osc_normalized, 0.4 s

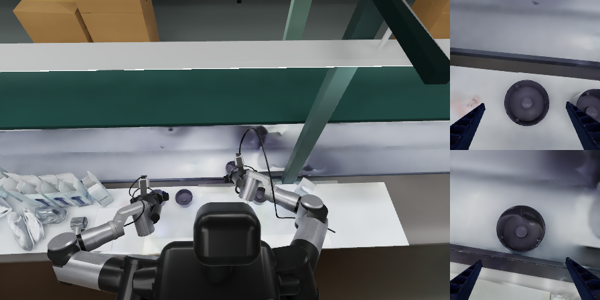R 540 -117 90, 66 12 -74, 18 -98 0, 103. L 418 306 134, 70 10 -71, 14 -99 0, 103. Camera -100 -6 1321, 54 -3 -84, -4 -100 2

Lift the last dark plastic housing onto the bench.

[0.036, 0.039, 0.000, 0.006, -0.011, 0.011, -1.00, 0.000, 0.000, 0.000, 0.000, 0.000, 0.000, -1.00]
